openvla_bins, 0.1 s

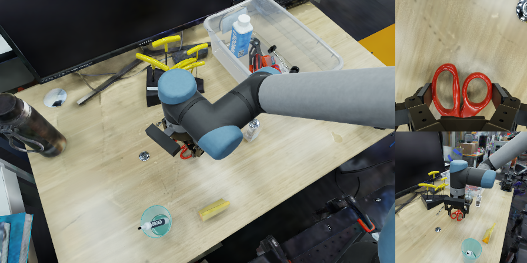R -38 41 747, 1 46 89, -76 -58 31, 69. Camera 715, -1 -46 -89

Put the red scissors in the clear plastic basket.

125 116 111 128 128 128 88
